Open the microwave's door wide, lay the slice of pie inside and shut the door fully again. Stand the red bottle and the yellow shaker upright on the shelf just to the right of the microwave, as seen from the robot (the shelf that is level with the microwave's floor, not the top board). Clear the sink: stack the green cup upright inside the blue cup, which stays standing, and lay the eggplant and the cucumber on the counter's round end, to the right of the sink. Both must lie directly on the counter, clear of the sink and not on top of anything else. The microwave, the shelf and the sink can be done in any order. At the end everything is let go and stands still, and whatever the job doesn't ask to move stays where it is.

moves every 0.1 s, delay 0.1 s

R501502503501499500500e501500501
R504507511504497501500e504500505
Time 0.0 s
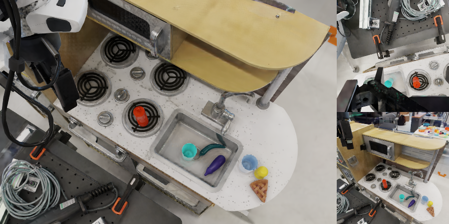C570 R449648311498595468433522571088e400550228

R509515524508494503500e510500511
R516525538512491505500e516500518
R522534548516488506500e522501524
R528540556519486505500e527502530
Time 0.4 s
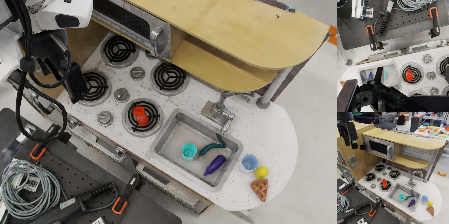C570 R452652320498597478428514568088e403550232

R534544560521485504500e530504534
R539545561522484502500e531506536
R543544559523484499500e531509537
R547542554522485495500e531511537
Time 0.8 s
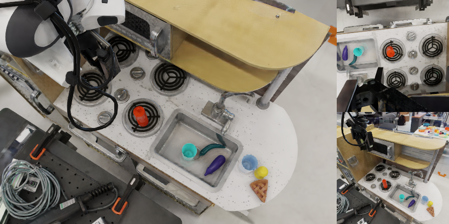C570 R464665338497600500418498557088e411551241

R550539547520487492500e529512536
R550535538517488490500e527513534
R548530529515490489500e524513530
R544524522512491489500e520513526
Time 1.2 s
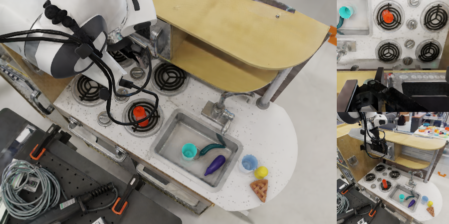C570 R478676350505598519412496546088e419554250

R536518516509493490500e515511521
R525511511506495493500e510508515
R513505508504496496500e505504509
R506501505502497497500
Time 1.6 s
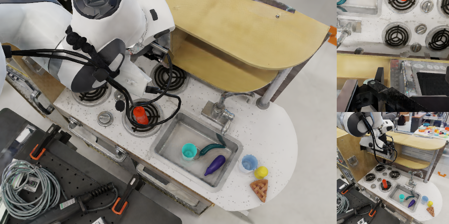C570 R487681353511596526409499542088e423557256

R502499504502498498500
R501498503
R501499502
hold
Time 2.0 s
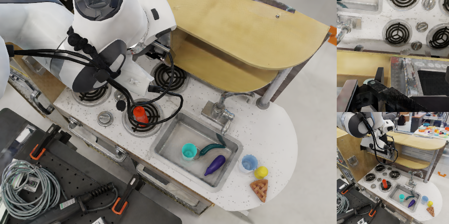C570 R488681354512595527409500541088e424558256

hold
hold
hold
hold
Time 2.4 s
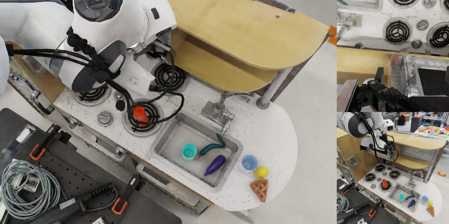C570 R488681355513595528409500540088e424558257

R499501498
R499501498
hold
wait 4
R503501506500500500482
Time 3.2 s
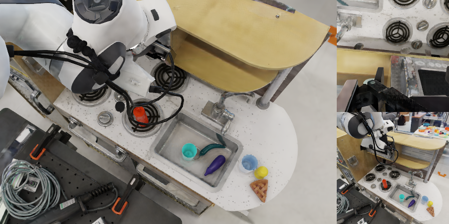C570 R488681354513595528409500540088e424558257

R506503512500500500482
R508504517500500500470
R510506521500500500479
R510507521500500500480
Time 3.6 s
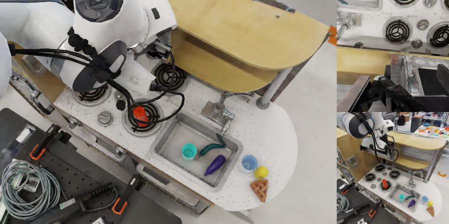C570 R489682356513595529408500540059e424558258

R510507519499500500489
R509506516499501501488
R507504514499501501495
R506503510
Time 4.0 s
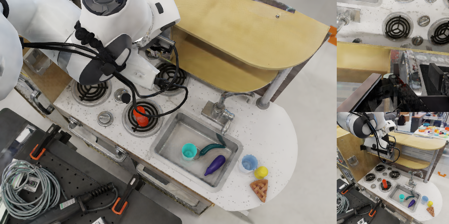C570 R491683360513595529408500540044e426560261

R504502507
R503501506
R502501505
R502501504499501501460
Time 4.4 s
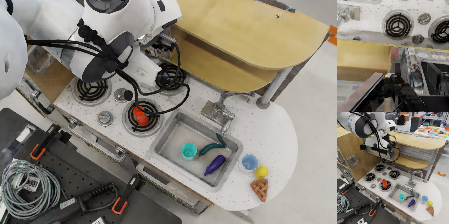C570 R491683361513595529408500540044e427561262

R501502503499501501460
R500502501499501501460
R500501500499501501468
R500500499499501500477
